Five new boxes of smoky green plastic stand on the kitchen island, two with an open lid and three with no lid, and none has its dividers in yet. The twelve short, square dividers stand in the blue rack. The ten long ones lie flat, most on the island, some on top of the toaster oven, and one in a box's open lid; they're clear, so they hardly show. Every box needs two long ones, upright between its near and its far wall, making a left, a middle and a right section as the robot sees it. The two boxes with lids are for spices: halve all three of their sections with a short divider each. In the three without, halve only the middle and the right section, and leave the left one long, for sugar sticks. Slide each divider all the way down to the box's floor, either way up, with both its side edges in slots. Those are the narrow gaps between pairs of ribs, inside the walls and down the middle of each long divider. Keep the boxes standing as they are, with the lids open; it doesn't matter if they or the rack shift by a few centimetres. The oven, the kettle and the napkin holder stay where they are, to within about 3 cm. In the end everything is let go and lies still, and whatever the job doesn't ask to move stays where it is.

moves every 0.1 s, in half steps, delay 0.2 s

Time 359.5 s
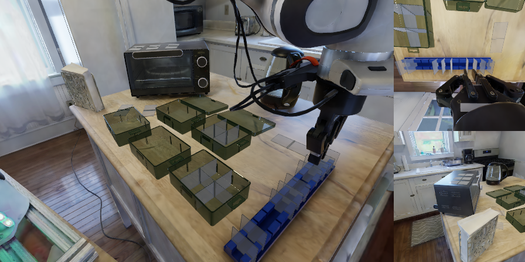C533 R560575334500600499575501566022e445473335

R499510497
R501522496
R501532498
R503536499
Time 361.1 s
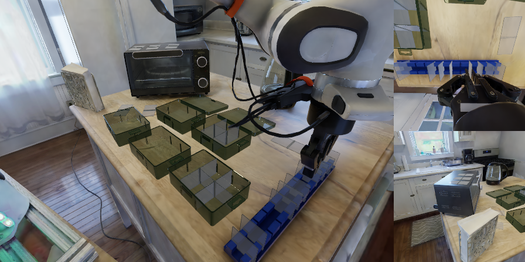C533 R559585334498600499576503565013e448478336

R508500501
R506502500
hold
hold
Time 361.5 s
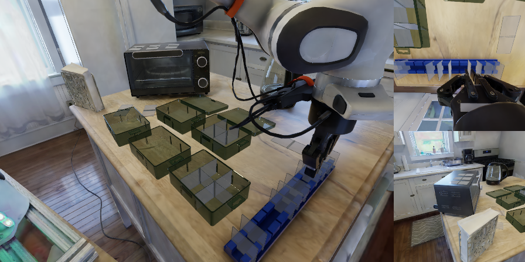C533 R560585334500600499575501566014e448478336

R496502501
R495502503502500501486
R495500503502500501486
R495498503500500500489
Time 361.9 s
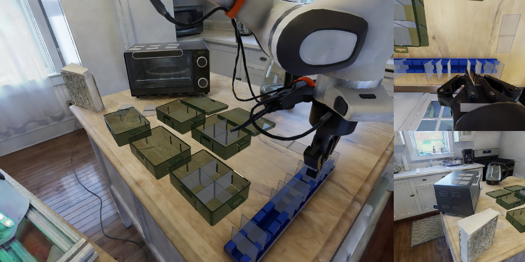C533 R561585334500600499575500566011e448478336

R496498501
R496498501
R496498501
R496498501
R496498501
R496498501
R496498501
